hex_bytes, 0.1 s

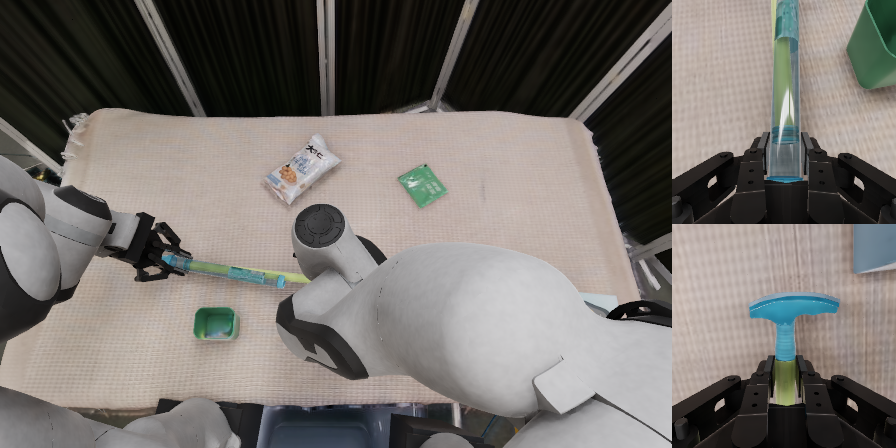R -21 797 193, 1 100 1, -12 1 -99, 18. L -344 806 234, 53 84 -10, -18 0 -98, 26. Camera 848, 0 93 38, 100 0 0

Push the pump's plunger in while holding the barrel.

7937F97FC800800800FFD800800800800800800FFB
